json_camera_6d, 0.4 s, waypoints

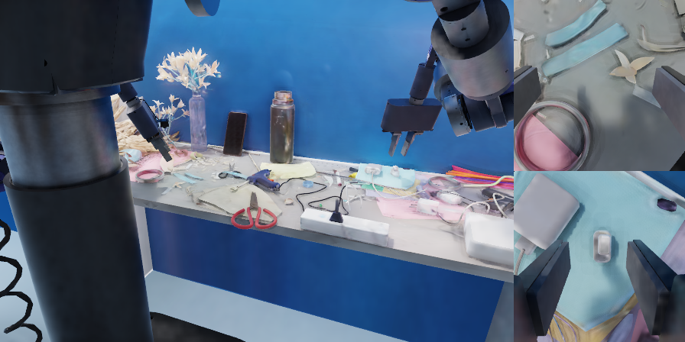R 439 -61 1065, -5 80 60, 99 -4 14, 34. L -273 -56 1037, 41 78 47, 28 38 -88, 70. Camera 426, 0 -93 -36
{"right": {"position": [0.439, -0.061, 1.065], "rotation": [-0.137, -0.599, 0.789, 0.989, -0.042, 0.139], "gripper": 0.034}, "left": {"position": [-0.273, -0.056, 1.037], "rotation": [0.866, -0.495, 0.066, 0.283, 0.376, -0.883], "gripper": 0.070}}

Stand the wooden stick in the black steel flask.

{"right": {"position": [0.439, -0.058, 1.065], "rotation": [-0.135, -0.594, 0.793, 0.990, -0.043, 0.137], "gripper": 0.034}, "left": {"position": [-0.333, -0.036, 1.043], "rotation": [0.871, -0.448, 0.200, 0.375, 0.344, -0.861], "gripper": 0.070}}
